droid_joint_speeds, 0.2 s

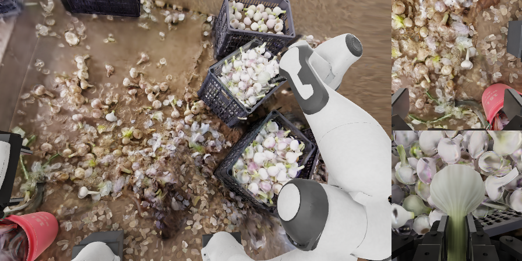R joints -19 32 -1 -87 14 127 -99, 704 -481 377, 21 13 -97, 43 -90 -2, 15. L joints 1 -39 0 -128 1 87 46, 325 266 629, -3 2 -100, -100 1 3, 85. Camera 307 -27 1067, 24 -14 -96, -4 -99 14

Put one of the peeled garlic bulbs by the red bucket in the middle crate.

[0.01, 0.40, 0.02, 0.44, -0.02, -0.03, 0.04, 1.00, 0.00, 0.00, 0.00, 0.00, 0.00, 0.00, 0.00, 0.00]
